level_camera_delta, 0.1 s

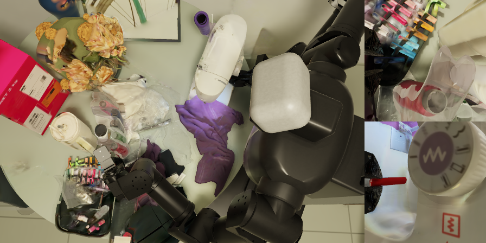R 201 1145 529, -77 60 24, 30 0 95, 9. L -272 1174 150, -27 90 33, 86 7 51, 19. Camera 1258, 0 96 28, 100 0 0

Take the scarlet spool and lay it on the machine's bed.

R497506502501500500491 L498505497503497496501
